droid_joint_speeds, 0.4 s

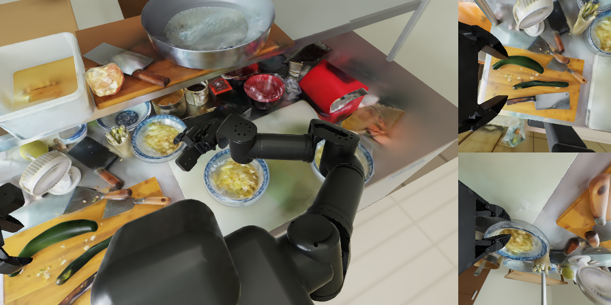R joints 117 -123 -106 -118 19 26 46, 541 -122 59, 57 37 -73, 61 40 68, 33. L joints -8 106 12 -136 35 56 -77, 329 331 190, 3 -13 -99, -99 -17 -1, 89. Camera -20 -46 819, 50 -24 -83, -44 -90 0

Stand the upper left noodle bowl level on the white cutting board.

[0.00, -0.05, 0.02, 0.07, 0.03, 0.00, -0.03, 1.00, 0.00, 0.00, 0.00, 0.00, 0.00, 0.00, 0.00, 0.06]
